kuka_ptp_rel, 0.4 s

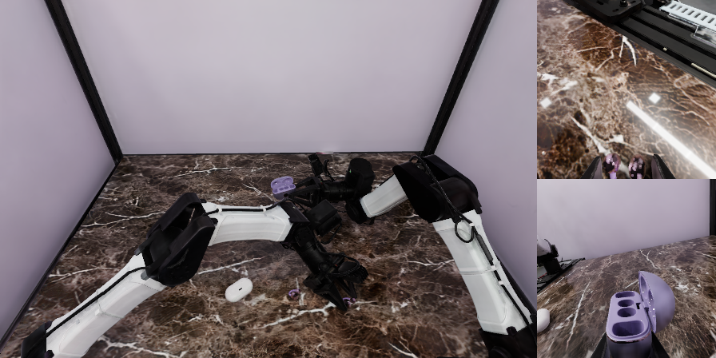R joints 27 146 84 70 -74 21, 424 -47 96, -11 99 4, 97 12 -23, 27. L joints -61 154 125 -40 53 65, 161 -158 13, -59 -59 -55, -70 72 -1, 38. Camera -179 13 651, 77 0 -64, 0 -100 -1

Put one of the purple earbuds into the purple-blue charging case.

R: GRIP(0.0)
L: PTP_REL {A1 0.06, A2 0.24, A3 0.55, A4 -0.56, A5 0.19, A6 -0.03}
L: GRIP(37.3)
